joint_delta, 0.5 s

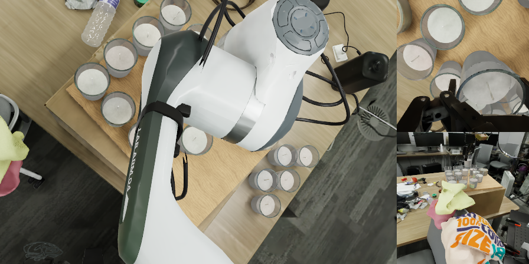R joints 4 17 -24 -89 8 109 -20, 639 -189 434, 10 -1 -99, 3 100 0, 68. Camera 447 12 1114, 12 -25 -96, -1 -97 26

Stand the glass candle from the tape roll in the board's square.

R497521504461512557490459
